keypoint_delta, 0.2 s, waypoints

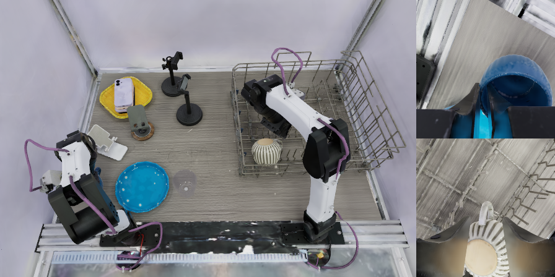R 244 827 500, 59 80 15, 58 -28 -77, 42. L -414 888 296, -40 85 -35, -46 14 88, 7. Camera 968, -1 87 50, 100 1 0

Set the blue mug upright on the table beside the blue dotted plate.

R500500500503499496498501503 L488514501528512504521513515
